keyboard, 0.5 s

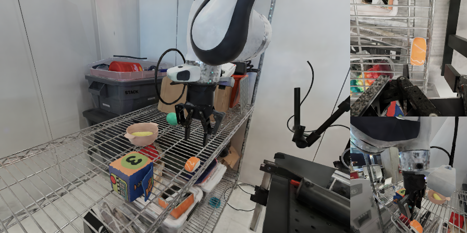R 71 242 445, 0 100 0, 85 0 -53, 54. Camera 345, 1 37 93, 100 -4 0

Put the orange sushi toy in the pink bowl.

> a1 f61 w4 e4 x1
